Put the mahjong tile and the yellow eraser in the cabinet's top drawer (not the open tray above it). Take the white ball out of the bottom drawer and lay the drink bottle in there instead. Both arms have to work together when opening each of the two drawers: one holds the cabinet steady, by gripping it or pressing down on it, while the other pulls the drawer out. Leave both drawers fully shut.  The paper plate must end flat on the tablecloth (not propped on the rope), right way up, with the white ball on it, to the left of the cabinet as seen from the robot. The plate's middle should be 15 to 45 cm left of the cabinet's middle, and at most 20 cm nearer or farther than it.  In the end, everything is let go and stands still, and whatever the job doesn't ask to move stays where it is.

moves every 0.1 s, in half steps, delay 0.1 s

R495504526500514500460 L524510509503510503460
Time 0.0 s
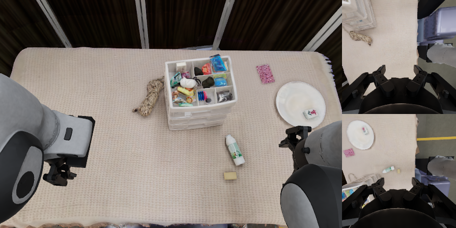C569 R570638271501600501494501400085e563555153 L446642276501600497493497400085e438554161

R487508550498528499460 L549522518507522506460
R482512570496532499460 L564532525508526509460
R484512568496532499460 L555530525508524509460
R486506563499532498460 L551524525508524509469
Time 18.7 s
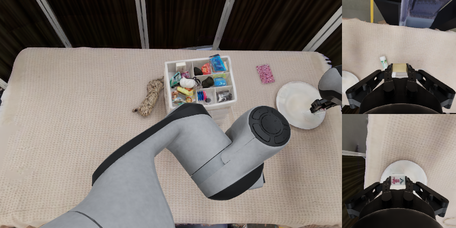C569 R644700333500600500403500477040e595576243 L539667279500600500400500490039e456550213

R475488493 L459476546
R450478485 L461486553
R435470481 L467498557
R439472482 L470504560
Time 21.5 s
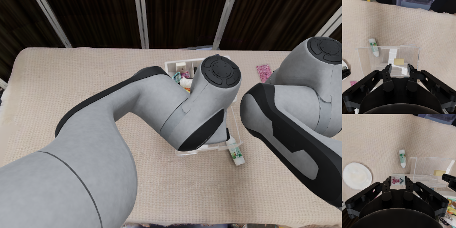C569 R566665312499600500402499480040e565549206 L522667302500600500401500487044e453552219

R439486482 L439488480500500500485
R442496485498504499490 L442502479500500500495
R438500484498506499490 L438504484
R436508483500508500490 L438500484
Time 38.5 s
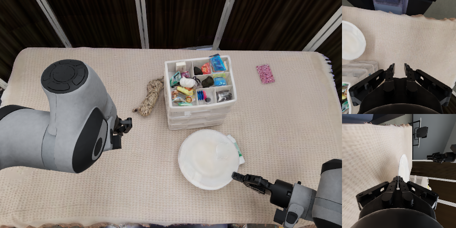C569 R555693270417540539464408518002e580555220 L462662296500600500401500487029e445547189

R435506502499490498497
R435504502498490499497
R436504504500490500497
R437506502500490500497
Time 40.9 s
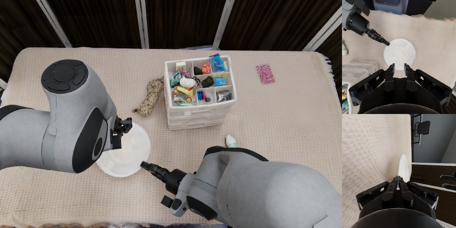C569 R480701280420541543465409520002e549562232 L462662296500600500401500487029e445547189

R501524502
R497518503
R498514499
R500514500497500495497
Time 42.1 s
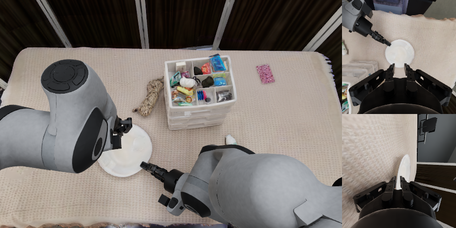C569 R480708280423547543459412523018e547565236 L462662296500600500401500487029e445547189

hold
hold
hold
hold
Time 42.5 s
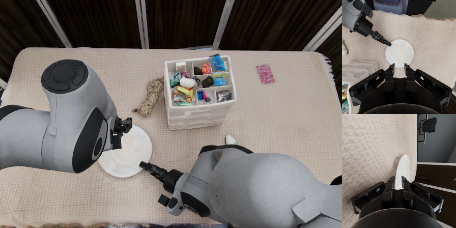C569 R480708280423547543459412523022e547565236 L462662296500600500401500487029e445547189

R507496498
R512490493
R531480486
R546474478
R551464496496492491500
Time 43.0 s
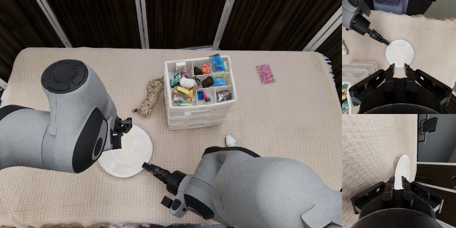C569 R484706278423548543459412523022e548562233 L462662296500600500401500487029e445547189

R544458513493486481500
R536450533493484475500
R535454529493484475500
R539464524490484476500
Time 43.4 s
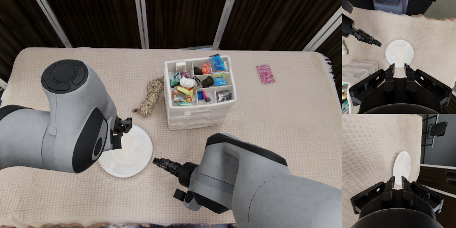C569 R494698282427559534445420522022e553555221 L462662296500600500401500487029e445547189

R539458530492486477500
R539456530493486475500
R538458526493486475500
R538458528490484476500
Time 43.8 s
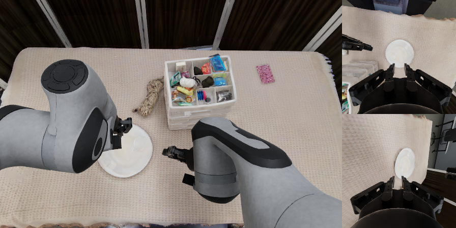C569 R502689288437573524429432519022e555551212 L462662296500600500401500487029e445547189

R540458528490486476500
R544458527491486474500 L524516505506500502500
R540458526493486475500 L547530510512500501500
R540458528491486474500 L562544510516500503500
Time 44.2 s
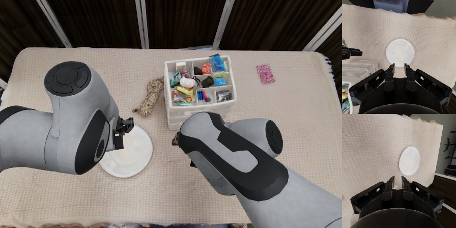C569 R510680295449585514416447513022e558549206 L465663296500600503401500487029e446547190

R542458529491486474500 L555542510516500503500
R543458529491484474500 L549536512516500503500
R542458527493486475500 L553536511514500502500
R543458529493486475500 L555538512514500502500
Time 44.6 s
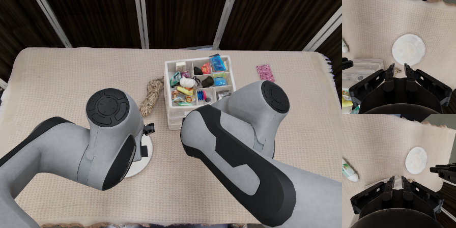C569 R519672302464593504407464506022e560548203 L477671298498599515401500487029e448547195

R542458529493486473500 L552538513516500503500
R541458531491486472500 L550538515516500503500
R540460533491486472500 L550538513516498503500
R542464535491486474500 L552538515516498503500
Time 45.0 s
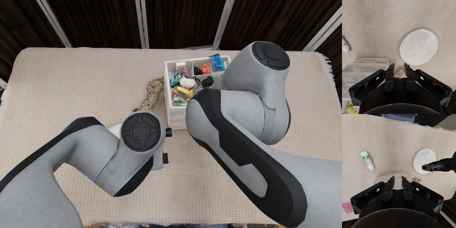C569 R527662308482598497402482496022e561549205 L489679300497596526401500487029e450548204

R545466538491486472500 L553536518516500503500
R543470544494490479500 L553536518516500503500
R538474547496494486500 L553536518516498503500
R540480549498498493500 L554536516516498503500
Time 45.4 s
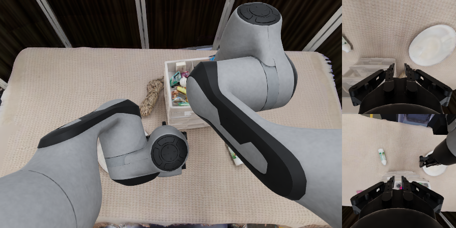C569 R535655317499600492401498488022e561550212 L500687302496593537401500488029e450551218

R542482550 L558536517516500503500
R539486553 L553536518516500503500
R537490552 L553536520516498501500
R534492556 L553536518516498501500
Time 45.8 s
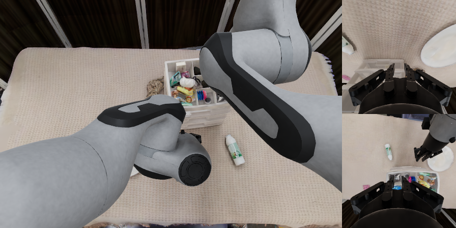C569 R544652327500600491401499488022e562553220 L512694304494588547401500488029e453556231

R534492554 L554536516518500503500
R535492550 L550534515516500503500
R529492542 L544526515512498501500
R521494533 L531520515510498501500
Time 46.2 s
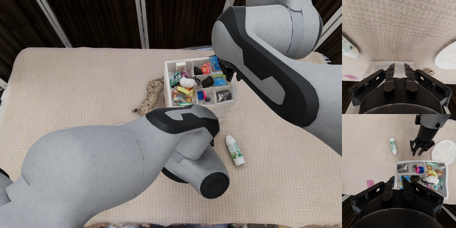C569 R551651338500600491401499488022e563557228 L522702306493582556401500488029e459563240

R511496518 L515510513
R505498504 L515512506504500499500
L514510508504500501500
L518512509506500502500
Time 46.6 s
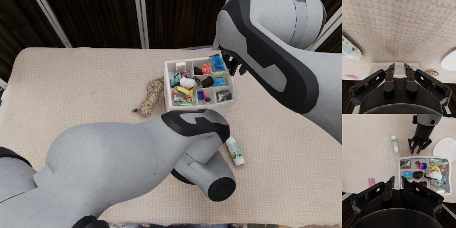C569 R552650342500600491401499488022e564559231 L526704307493580560401500488029e462566243

R503500497 L515512504
R503500497 L513508506504498499500
L510506509
L512508508504500501500
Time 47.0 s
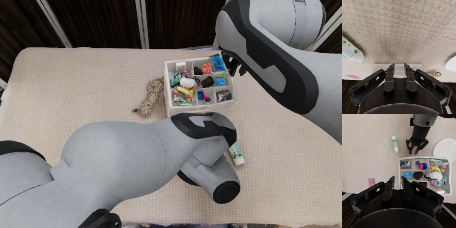C569 R552650342501600491401500488022e564559231 L529706308492578562401500487029e464569245

L513510506
L507506506
L502502507
L498498506
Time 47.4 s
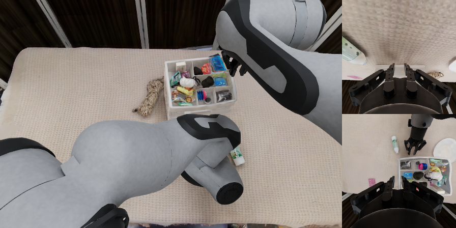C569 R553650342501600491401500488022e564559231 L531708308492577563401500488029e465570246

hold
hold
R498520499 L497506518
R496538499 L492512533
R498550501 L491516539
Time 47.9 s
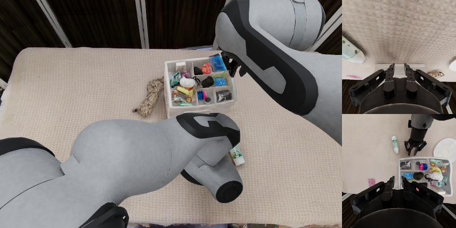C569 R552652341501600490401500488022e564559231 L531708310492577563401500487029e465571247

R499544502 L495516532
R500526500 L500506521
R500518500 L502502515
R501510502500500500478 L500502515
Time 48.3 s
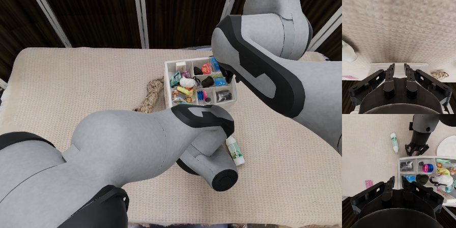C569 R552660341501600491401500488022e564560233 L530710316492577563401500487029e465573250

R501506502500500500478 L497504516
R501502502500500500482 L499504510
R499502502500500500491 L501502504
R499502502500500500495 L501502502502500501540
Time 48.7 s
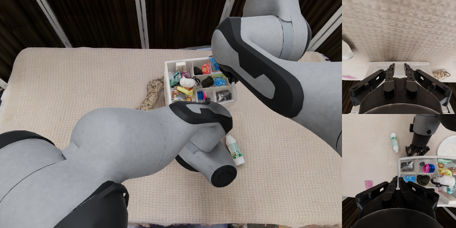C569 R552661341501600490401500488005e564560233 L529710318492577563401500487029e465574251

R499502502500500500495 L501502502502500501540
R499502502500500500495 L499502502500500500540
L499502504500500500540
L498500506500498500533
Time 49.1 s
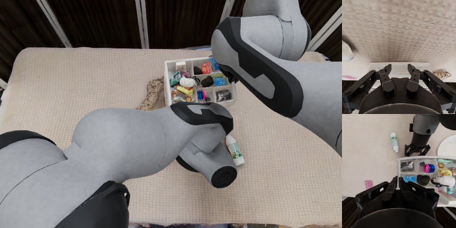C569 R552661341501600491401500488005e564560233 L529711318492577563401500488053e465574251

L498498506502500501531
L500498494502500501530
L501498482502500499530
L504498466500500500530
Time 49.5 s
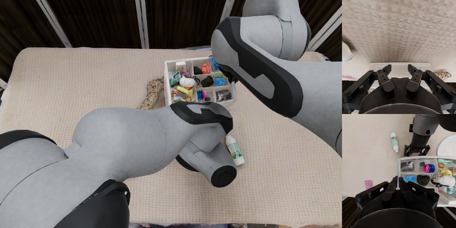C569 R552661341501600491401500488005e563560233 L529711318492577564401500488054e465574251

L505498456500500500530
L506498450500498500530
L506498445500498500530
L507498442500500500530
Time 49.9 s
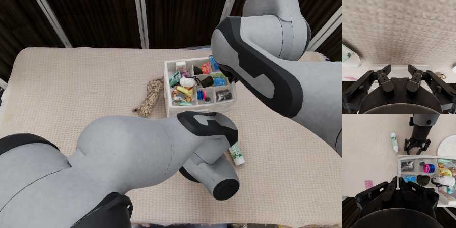C569 R552661341501600491401500488005e563560233 L531711309492577563401500487055e466572248

L507498442500500500530
L506498443502500501530
L505498447502500501530
L502498463500500500530
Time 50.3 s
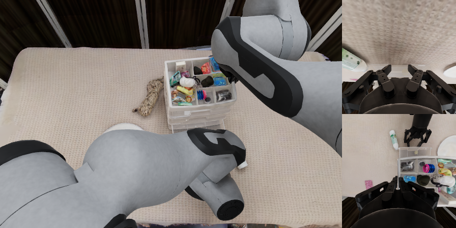C569 R552661341501600491401500487005e563560233 L532711298492577564401500487055e468570245

L502498471500500500530
L503496476500500500530
L502498471500500500530
L502498473500500500530
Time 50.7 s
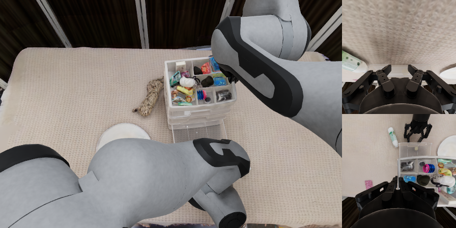C569 R552661341501600491401500487005e563560233 L533711292492577564401500488055e469569243

L501496488500500500530
L501496490500500500530
L500496485500500500530
L501496482500500500530
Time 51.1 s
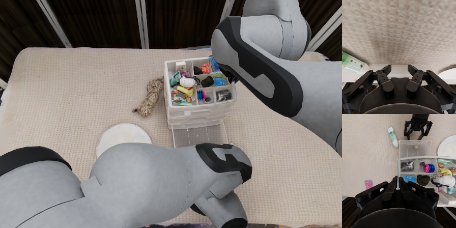C569 R552661341501600491401500487005e563560233 L533711290492577563401500488055e470568242

L501496482502498501530
L502496486502498501530
L500496492500500500530
L499496498500500500530
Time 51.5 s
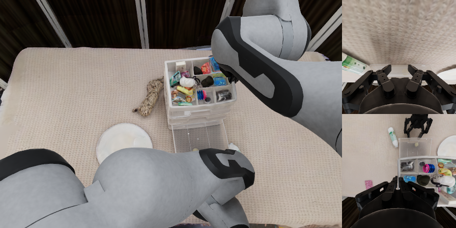C569 R552661341501600491401500487005e563560233 L534711287492577564401500487055e471568241

L498496499500500500530
L498496499500500500530
L498496499500500500530
L498496499500500500530
L498496499500500500530
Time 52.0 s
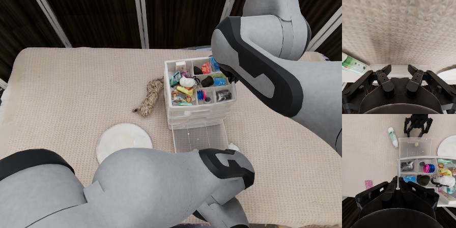C569 R552661341501600491401500487005e563560233 L534711287492577563401500487055e470568241

L500498500500500500530
L500498500500500500530
L500500500500500500530
L501500498500500500496
hold
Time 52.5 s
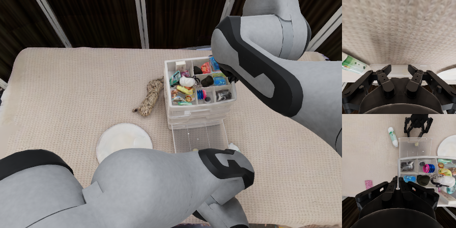C569 R552661341501600491401500487005e563560233 L533711287492577563401500487055e470568241

hold
hold
hold
hold
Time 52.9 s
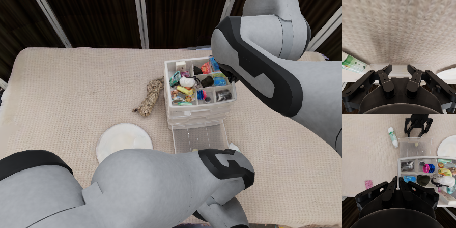C569 R552661341501600490401500487005e563560233 L533710287492577564401500487051e470568240

R500500500502500501515 L501506498
R500500500502500501515 L501508498
R499470502502500501514 L501504482500500500494
R499434504500500500505 L504500466500500500494
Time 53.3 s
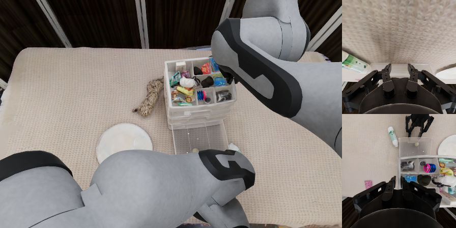C569 R552661341501600491401500488017e563560233 L534710286492577564401500487050e470567240

R499426502 L504494464
R515464477499496504533 L504460478496500499500
R531500459500492506533 L500434487488498499500
R500500500500500500533 L500500500500500500500
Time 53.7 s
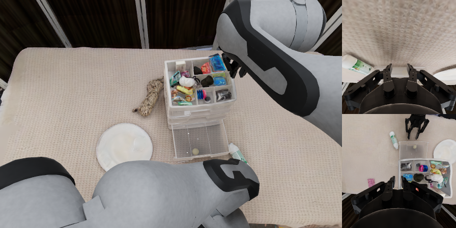C569 R554652339500600490401498486024e564559230 L535707279492579561401500487045e471566237

R500500500500500500525 L500500500500500500500
R491504502498496499516 L503518488
R519506485499500502508 L505468510
R509488498 L501478511
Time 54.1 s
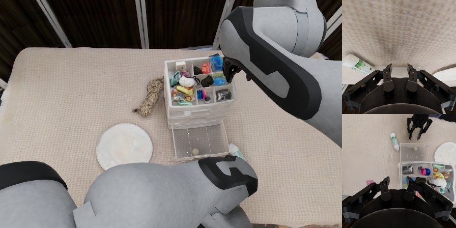C569 R556654338499599490401498485053e564558230 L535706279493580560401501487045e469564236

R492488498 L495508490
R496496499
L505492504
R500496500
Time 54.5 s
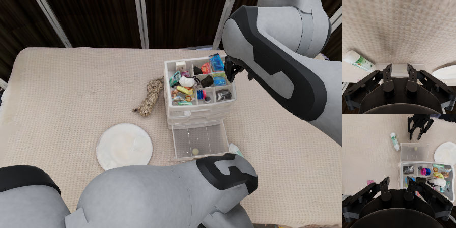C569 R556653338498600490401497485053e565558229 L535705279493580560401501487045e468563235

hold
hold
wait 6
R518494482 L491474510492500500500
R533486464500496500500 L482446520486500498500
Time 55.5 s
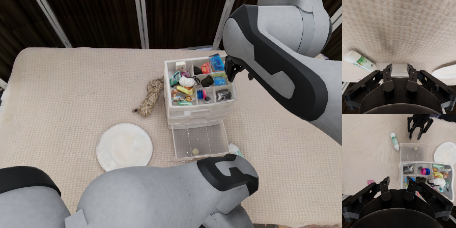C569 R556653338499599490401497485053e565557228 L535705279492580559401500487045e468562234

R531486465 L484444520488500497500
R527502464503492505500 L485470514480502498500
R527522458502486509500 L492496506465502498500
R539528445503486511500 L489484532458500494500
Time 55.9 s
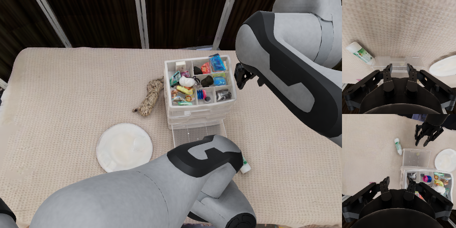C569 R562652330498599490402496480053e566554221 L532697282494588548401500487045e461557229

R537522446503486511500 L483478543460502495500
R523528448504486509500 L486484527461502497500
R521540450502486509500 L492486527461502497500
R516548453502488507500 L488484540460502495500
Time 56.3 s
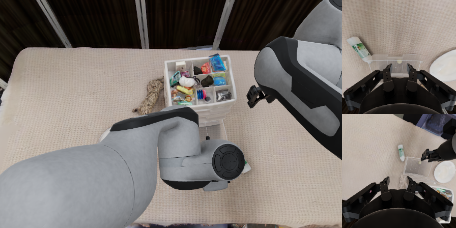C569 R570657318492599490405489469053e567551213 L528694290497598521401500486045e454557233

R512546453502490507500 L485486546460502495500
R504548457505492506500 L493492525476502495500
R502552457503494505500 L506496502494502498500
R499556460503496505500 L510498486
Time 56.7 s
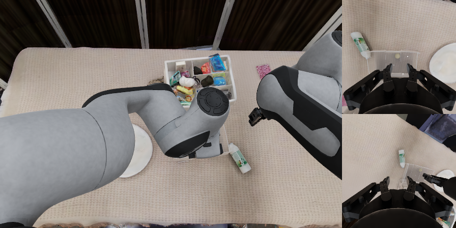C569 R572668308489599491408486462053e567549209 L525692297500600499401500487045e448561240

R495556461503496505500 L501496496
R494554463503494505500 L498498508
R495554461501494504500 L498500506
R497530482
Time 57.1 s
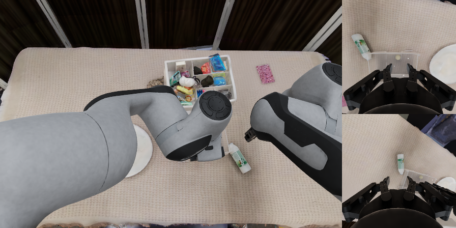C569 R571680299487599490410484458053e567549209 L525691296500600500401500487045e448560239

R498530485501498502500
R498530485501496502500
R497540476
R499524489503498503500
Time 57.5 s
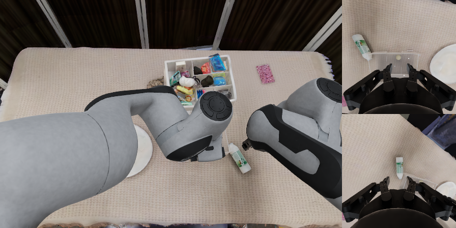C569 R571686295486598490412483456053e568550210 L526691296500600500401500487045e449560239

R498514493
R498514493
R500520487
R498518493501498502500
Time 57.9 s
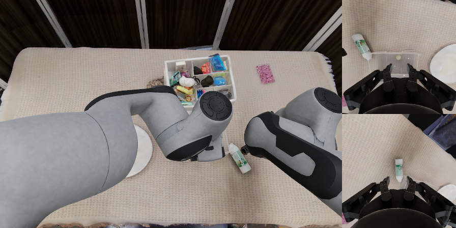C569 R570690292485598491412482455053e568550211 L526691296500600500401500487045e449560239

R497514495
R497512495
R498514493
R498514493
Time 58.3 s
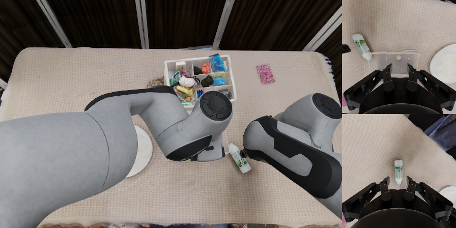C569 R570693290484598491413481455053e568550212 L526691296500600500401500487045e449560239

R498510499
R499504502
hold
hold
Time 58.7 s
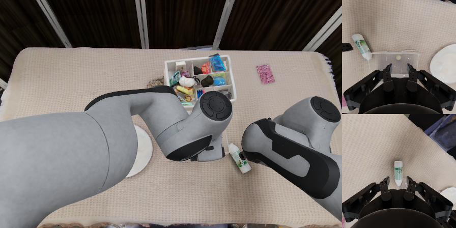C569 R570694289484598491413481454053e568550213 L526691296500600500401500487045e449561240

hold
R494524500500498500500 L504522495
R490546497 L505546489
R489562495502498501500 L508562486
R491556495 L507558490
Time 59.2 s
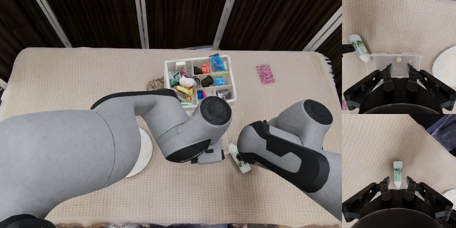C569 R569700289484598490413481453053e568552217 L527698295500600500401500487045e450563243

R492546498 L502548499
R490544497 L502546501
R494534500 L501534502
R496522501 L501522504
